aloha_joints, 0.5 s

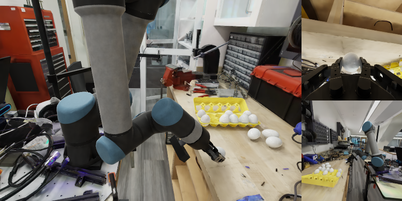R joints -221 -66 151 -207 -55 138, 480 -51 44, 70 15 -69, -20 98 0, 42. Camera 223 -465 455, 4 90 -44, 100 -4 2
[-3.855, -1.158, 2.643, -3.617, -0.958, 2.410, 0.49]

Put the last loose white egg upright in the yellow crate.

[-3.329, -1.398, 2.116, -2.430, -1.525, 2.826, 0.35]
